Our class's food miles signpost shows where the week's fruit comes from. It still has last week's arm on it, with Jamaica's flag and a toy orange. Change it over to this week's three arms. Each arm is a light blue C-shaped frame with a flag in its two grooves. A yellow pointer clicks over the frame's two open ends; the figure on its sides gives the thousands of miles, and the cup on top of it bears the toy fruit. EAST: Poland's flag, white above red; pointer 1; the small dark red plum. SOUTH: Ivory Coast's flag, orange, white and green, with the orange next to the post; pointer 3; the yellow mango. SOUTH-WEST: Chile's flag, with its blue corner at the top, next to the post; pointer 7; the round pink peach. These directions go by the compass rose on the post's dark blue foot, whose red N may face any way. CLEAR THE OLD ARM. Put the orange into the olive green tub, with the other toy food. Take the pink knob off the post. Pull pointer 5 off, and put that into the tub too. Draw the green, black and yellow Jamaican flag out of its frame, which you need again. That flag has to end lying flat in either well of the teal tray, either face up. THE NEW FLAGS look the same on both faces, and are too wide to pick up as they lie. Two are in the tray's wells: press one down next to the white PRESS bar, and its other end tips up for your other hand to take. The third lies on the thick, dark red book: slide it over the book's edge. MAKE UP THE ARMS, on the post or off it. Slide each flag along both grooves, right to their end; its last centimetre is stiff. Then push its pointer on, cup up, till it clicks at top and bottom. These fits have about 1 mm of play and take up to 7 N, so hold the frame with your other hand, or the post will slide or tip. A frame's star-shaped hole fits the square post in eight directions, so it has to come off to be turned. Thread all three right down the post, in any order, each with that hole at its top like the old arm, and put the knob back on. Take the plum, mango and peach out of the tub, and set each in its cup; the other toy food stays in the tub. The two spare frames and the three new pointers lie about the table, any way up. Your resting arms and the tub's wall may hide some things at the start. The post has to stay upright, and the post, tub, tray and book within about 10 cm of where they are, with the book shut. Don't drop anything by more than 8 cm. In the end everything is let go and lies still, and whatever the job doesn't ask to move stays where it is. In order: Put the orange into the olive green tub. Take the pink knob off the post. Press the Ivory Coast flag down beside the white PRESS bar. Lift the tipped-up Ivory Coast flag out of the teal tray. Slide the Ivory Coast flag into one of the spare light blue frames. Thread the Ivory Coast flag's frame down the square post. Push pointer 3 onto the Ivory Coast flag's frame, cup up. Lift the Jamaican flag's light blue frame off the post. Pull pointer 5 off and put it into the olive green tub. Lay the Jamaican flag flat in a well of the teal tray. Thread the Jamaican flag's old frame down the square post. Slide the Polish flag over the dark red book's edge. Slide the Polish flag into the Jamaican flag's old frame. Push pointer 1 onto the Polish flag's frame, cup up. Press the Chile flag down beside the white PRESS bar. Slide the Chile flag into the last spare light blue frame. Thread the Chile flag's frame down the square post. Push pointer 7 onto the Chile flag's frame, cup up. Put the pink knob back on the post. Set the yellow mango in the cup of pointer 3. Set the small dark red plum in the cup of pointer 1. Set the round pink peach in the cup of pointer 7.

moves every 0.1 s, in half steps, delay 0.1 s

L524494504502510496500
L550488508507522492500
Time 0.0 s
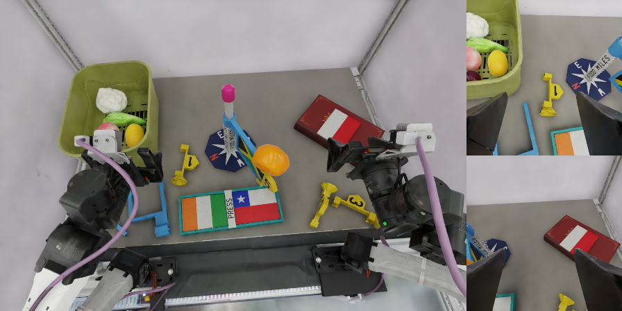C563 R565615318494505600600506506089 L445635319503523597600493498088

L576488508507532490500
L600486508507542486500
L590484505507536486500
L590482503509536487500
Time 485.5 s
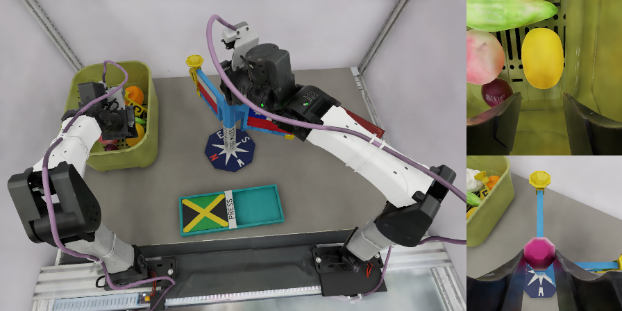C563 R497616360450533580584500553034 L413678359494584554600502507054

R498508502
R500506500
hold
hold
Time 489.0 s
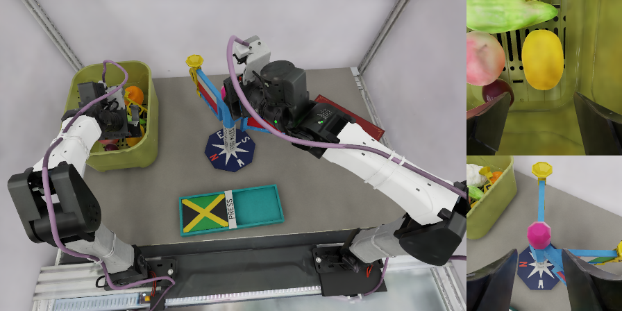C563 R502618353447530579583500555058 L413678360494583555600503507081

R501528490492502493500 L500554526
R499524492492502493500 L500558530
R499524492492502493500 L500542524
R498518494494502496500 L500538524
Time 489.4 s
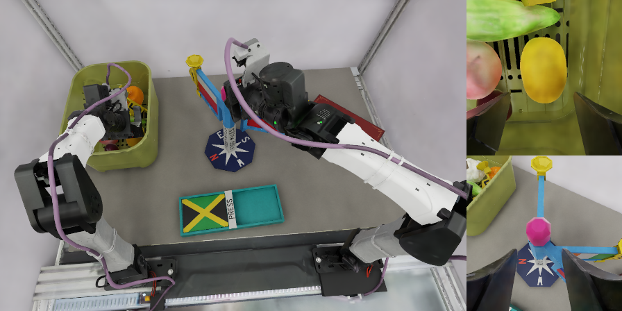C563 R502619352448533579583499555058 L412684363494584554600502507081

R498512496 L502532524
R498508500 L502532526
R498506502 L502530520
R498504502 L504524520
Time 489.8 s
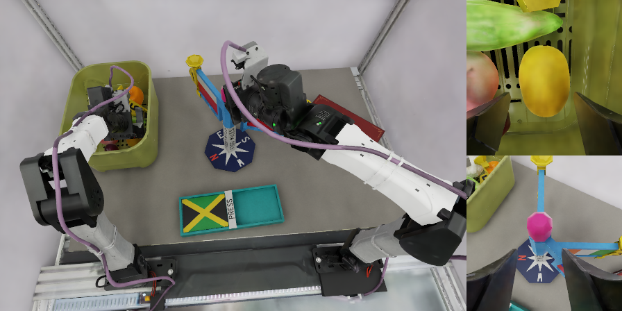C563 R502621352449535579584498555058 L412689365494584553600502507081

R496502502 L504520520
R496502502 L504520522
R496502502 L504522522
L504522522
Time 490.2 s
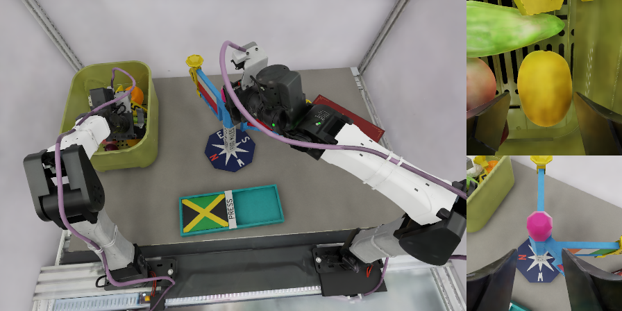C563 R502621352449536579584499555058 L412692366494585553600502507081

L504516522
R500496500 L506510523
R500496500 L506504521
R500496500 L507500519
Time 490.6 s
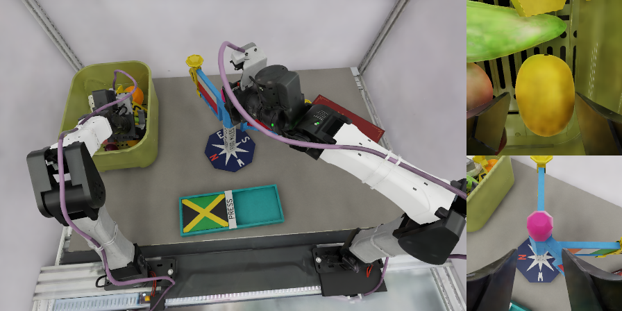C563 R502622352450536579584499555058 L412694367495585553600502507081

R500496500 L507500519
R500496500 L507500517
R500496500 L505498516
R500496500 L503494514
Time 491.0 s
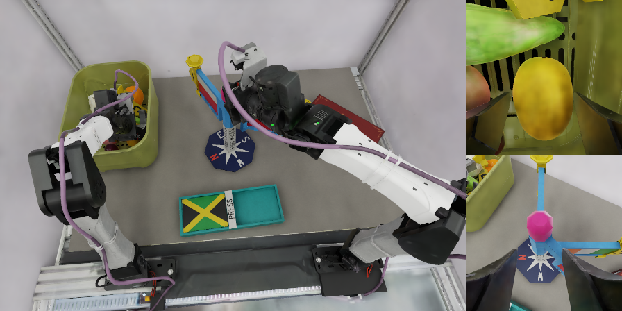C563 R502622352450536579584499555058 L412695367495585553600502507081

R500496500 L499492510
R500496500 L498494506
R500496500
R500496500
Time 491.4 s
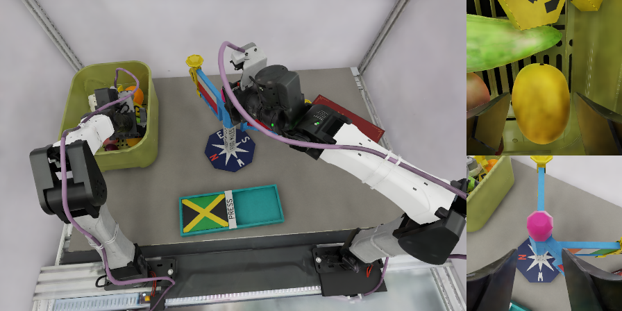C563 R502622352450536579584499555058 L412694369494584554600502507081

R500496500
R500496500
R500496500 L500500498498502500460
L500500498498502500460
L500502498498502500460
L500504494498502500460
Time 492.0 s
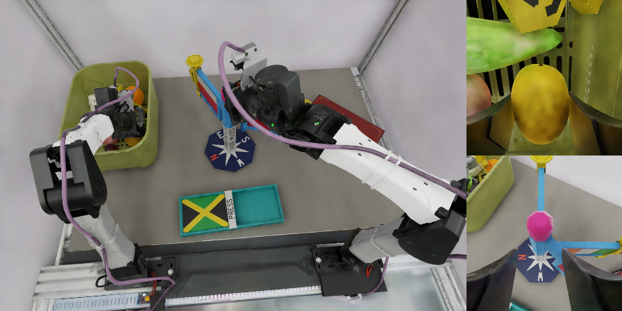C563 R502622352450536579584499555058 L412694369494584555600502507062

L500506494496502500460
R500496500 L500504494498500500460
L499490488
L499474484
L498460480
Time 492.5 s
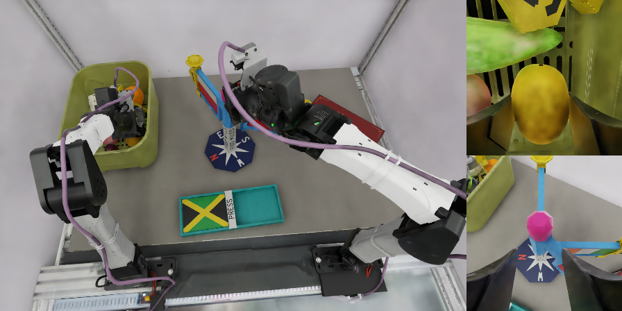C563 R502622352450536579584499555058 L412694369494584554600502507061

L498444478
L495444482
L495448492
L492456499506500502490
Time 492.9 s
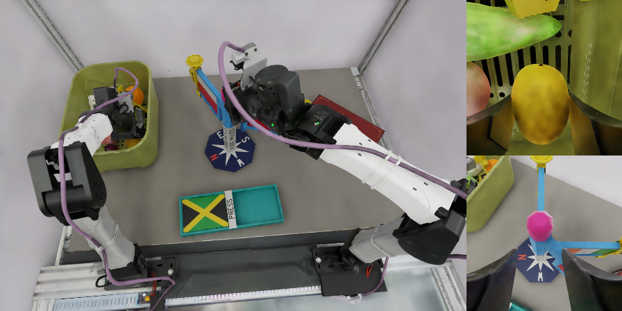C563 R502622352450536579584499555058 L413691366495586552600502507061

L492466499
L492468499
L494470500506500502490
L494470502506500502490
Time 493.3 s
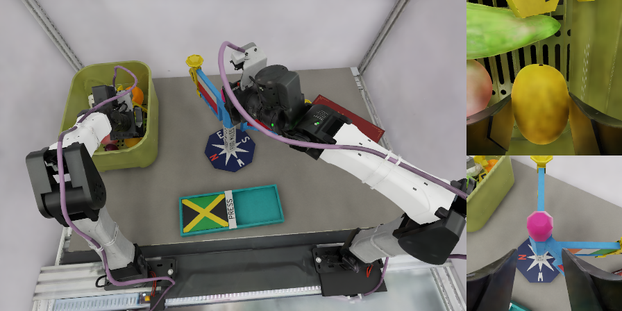C563 R502622352449536579584499555058 L413690366495586551600502507061

L494474502506500502490
L496484502
hold
L500506500
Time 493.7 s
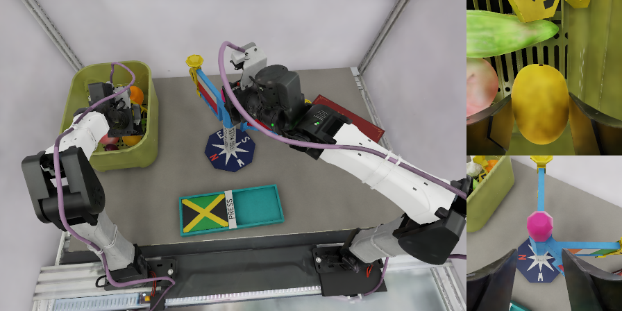C563 R502622352449536579584499555058 L413686367494584554600503507061

L500508500
L500506500
L500506500
L500506500
L500506500
L500506500
L500506500
L500506500
R500500500500500500525 L501498490496500500490
R498500498500500500525 L503490480492500499490
R497504492496496500518 L500470476494500502490
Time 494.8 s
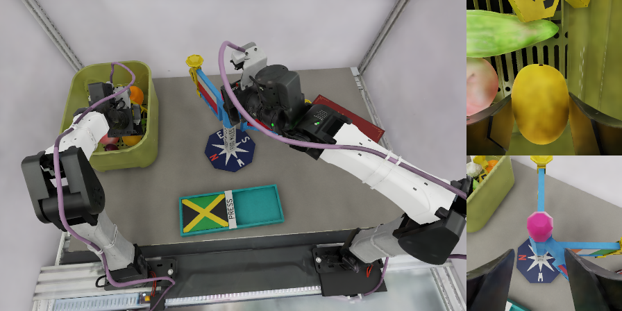C563 R502621352449535579584499555073 L413686366494584553600503506061

R493508483492492501500 L496448476498500504490
R492502467486484505500 L488422475505500510490
R493498453481476507500 L482398477511502515490
R497496456481478507500 L481408483511500515490
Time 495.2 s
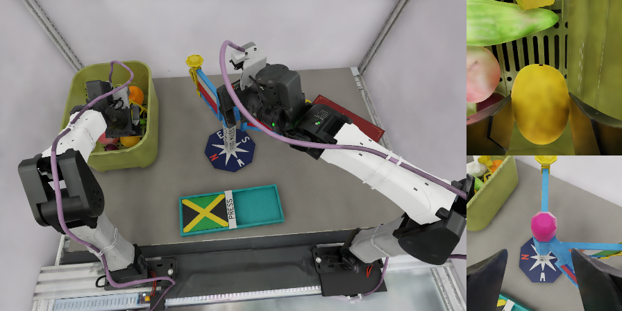C563 R500621350445536575581502559083 L412680363493585552600505506061

R502490450479478508500 L487406485513504517490
R502492446475476510500 L496412480513504517490
R504496446473476510500 L502414474513508517490
R502504444471474510500 L518406473515512517490
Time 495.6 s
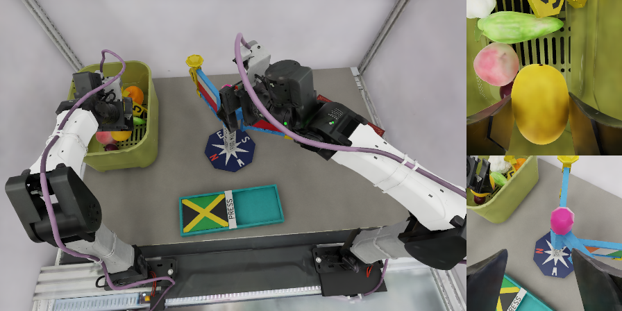C563 R500616343434537566573511567083 L411667361487581558599512505061

R496510442469472510500 L536406475515516517490
R494516443467472508500 L548418476511520515490
R492520449467472506500 L562432471509524513490
R493520453467474506500 L567440467507526511490
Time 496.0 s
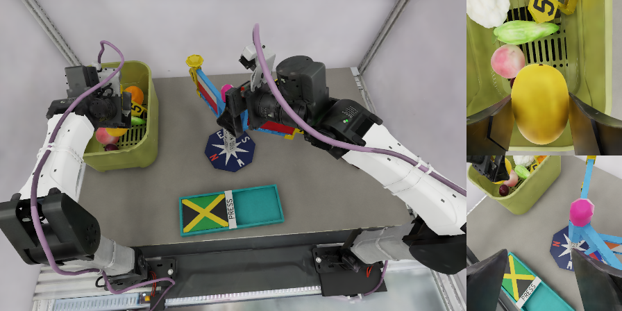C563 R499615337425539553564523574083 L416655358487575565598519498061

R493522453467474506500 L575444462507526511490
R495524464474480502500 L557464468503520508490
R495526465474480502500 L557476462499522508490
R494528469474480502500 L559488456498522506490
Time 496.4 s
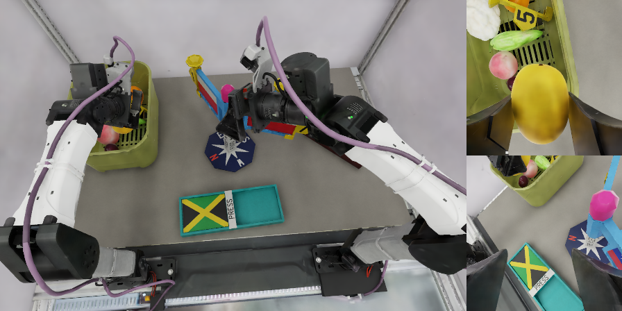C563 R498615332418540542555532577083 L425646354493571570596523487061

R494528469472480502500 L574488447495528508490
R496530476476484500500 L560492454498524506490
R496532476474484500500 L558496450496524506490
R494536475472482500500 L556504446496526506490
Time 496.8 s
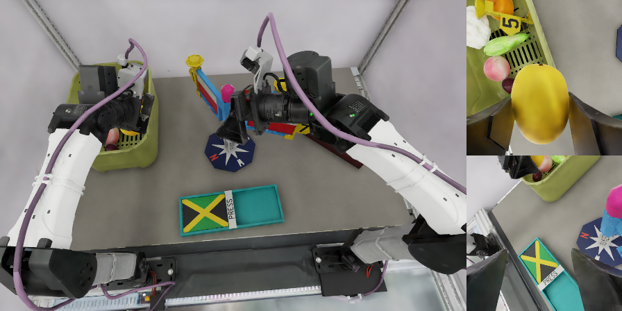C563 R498615330414539534548539578083 L434642349499570571594525476061

R494540473470480500500 L573506437494532506490
R496542480474484496500 L556508450494526506490
R494544477470484496500 L554500448498526504490
R494546475468482496500 L554500446498528504490
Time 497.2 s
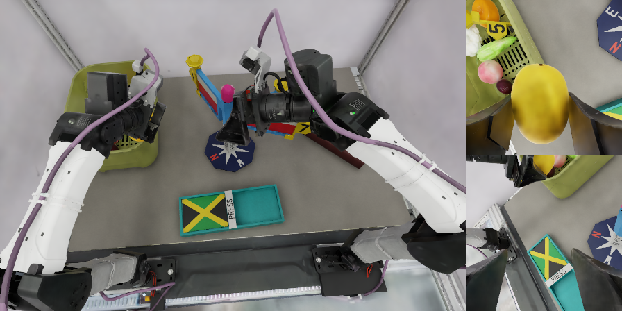C563 R497615327411538524541546579083 L443639342507569572589528464061

R496546474466482497500 L565500439500534506490
R496544472464480499500 L569494433502538506490
R494542467462478499500 L567492431504540506490
R494544469464480497500 L557500438502536504490
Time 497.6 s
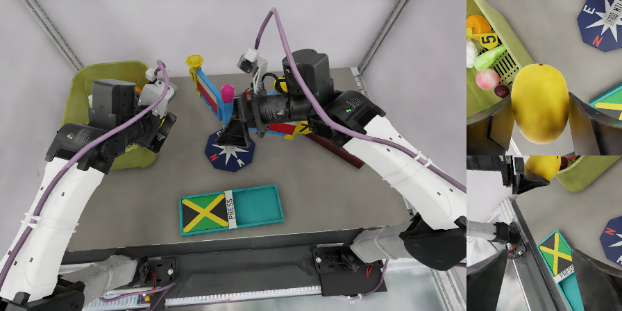C563 R496615325408537515534553578083 L451635334516567572582532452061

R492550469458480497500 L557502436502540506490
R494548467454478499500 L559506434504544506490
R496546474458482497500 L552512446502538504490
R496546472456480499500 L557512442504542504490
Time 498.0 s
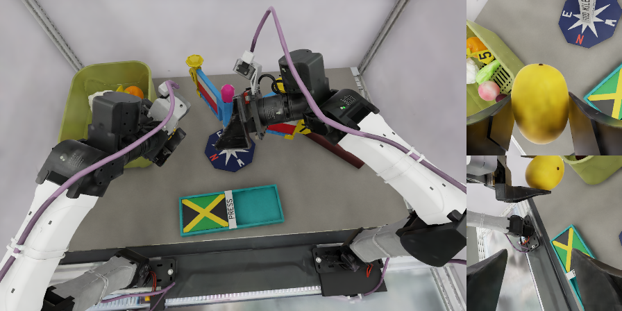C563 R495616321406535502525564573083 L460631324530563571569537438061

R492546471454480499500 L556512444504542504490
R496544476458482497500 L552518454502536504490
R494542479462484499500 L549520456502536504490
R493540483464484499500 L545522459502532504490
